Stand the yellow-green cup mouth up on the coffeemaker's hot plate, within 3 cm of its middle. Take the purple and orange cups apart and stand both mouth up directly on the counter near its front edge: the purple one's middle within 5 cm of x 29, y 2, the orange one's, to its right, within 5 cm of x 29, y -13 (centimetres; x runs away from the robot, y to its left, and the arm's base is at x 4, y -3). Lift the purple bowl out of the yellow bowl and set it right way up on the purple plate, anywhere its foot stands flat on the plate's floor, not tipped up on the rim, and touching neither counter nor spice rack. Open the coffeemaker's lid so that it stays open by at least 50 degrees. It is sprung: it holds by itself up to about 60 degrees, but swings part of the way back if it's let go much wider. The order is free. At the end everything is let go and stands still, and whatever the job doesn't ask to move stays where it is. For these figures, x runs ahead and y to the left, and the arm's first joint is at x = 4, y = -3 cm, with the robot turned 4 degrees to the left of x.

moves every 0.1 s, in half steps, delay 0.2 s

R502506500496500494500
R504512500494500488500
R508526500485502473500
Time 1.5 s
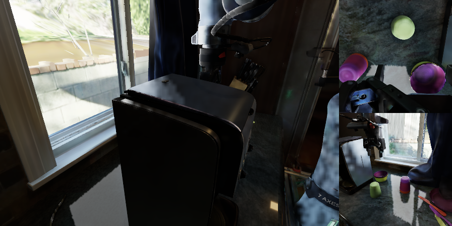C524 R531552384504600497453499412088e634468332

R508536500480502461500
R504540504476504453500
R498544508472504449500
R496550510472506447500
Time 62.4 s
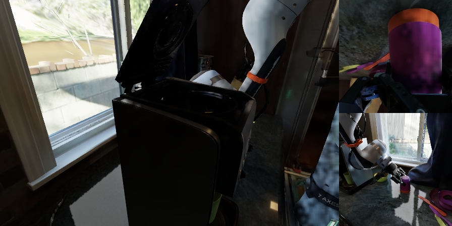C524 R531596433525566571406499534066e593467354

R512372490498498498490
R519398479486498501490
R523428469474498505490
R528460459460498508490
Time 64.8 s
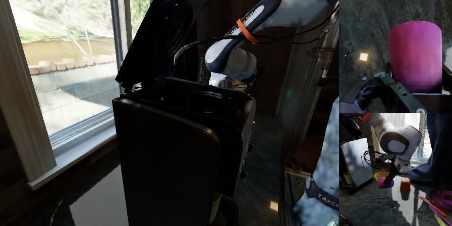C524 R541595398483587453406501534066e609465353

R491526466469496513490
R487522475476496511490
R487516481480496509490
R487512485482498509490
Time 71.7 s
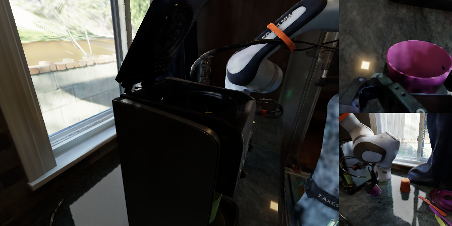C524 R547597373479583449407499537072e628465344

R499484466443500522490
R499484470443502522490
R499484472443502522490
R501486474445502524490
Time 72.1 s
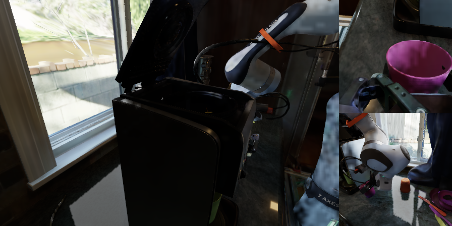C524 R549595365471563428407500538072e622465350

R501498482449502522490
R498508490455502518490
R496522502467500513490
R494528512480500509490
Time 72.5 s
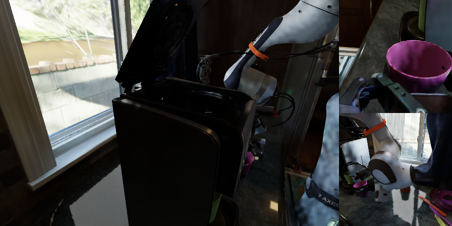C524 R551592358463538415408500540072e609466358

R491530518486500507490
R489526520490500506490
R487518517492500506490
R485516517494500504490
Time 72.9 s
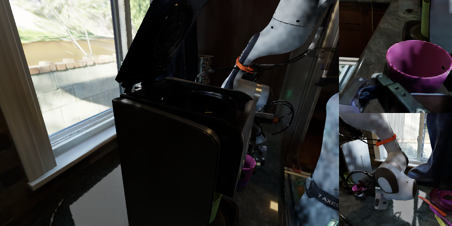C524 R552596357462530412408501540072e596469365

R485516517496500506490
R485512515496500504490
R485510515
R485506515
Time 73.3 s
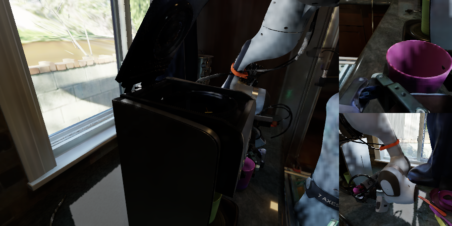C524 R552598357462528412408501540072e590471367

R485502515
R485500515
R483500515
R487502513
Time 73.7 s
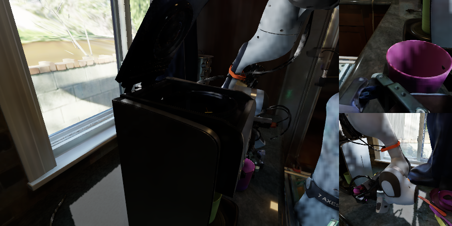C524 R552599358462527411408501539072e587472368

R494502508
R498504504
hold
hold
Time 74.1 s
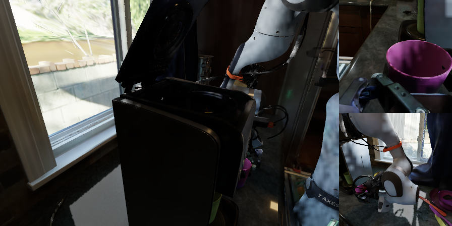C524 R550599359462526411408500540072e586473369

hold
hold
hold
R502500500502500500517
R502500500502500500517
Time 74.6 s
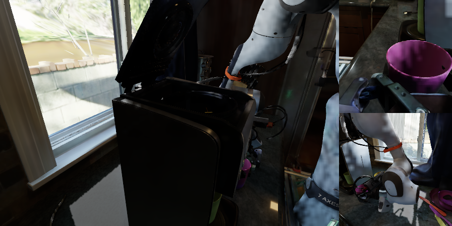C524 R550599359462526411408500539072e585473369

R502500500502500500517
R502500500502502500511
R504492506
R508486512
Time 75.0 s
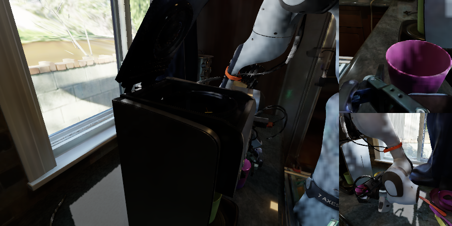C524 R550599359462526411408500539088e585473369

R515466529
R520448543
R524420551
R522398555
